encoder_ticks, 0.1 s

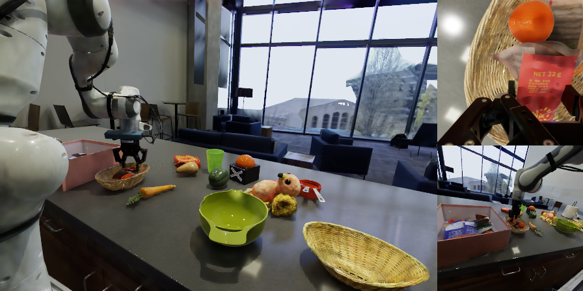R joints 16 18 10 -118 -4 131 2, 512 245 50, -8 -4 -100, -44 90 0, 55. Camera -127 -444 382, 89 39 -23, 41 -91 4
2227,2255,2166,710,2005,3537,2068,55

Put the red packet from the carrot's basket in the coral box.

2227,2255,2166,709,2004,3537,2068,61
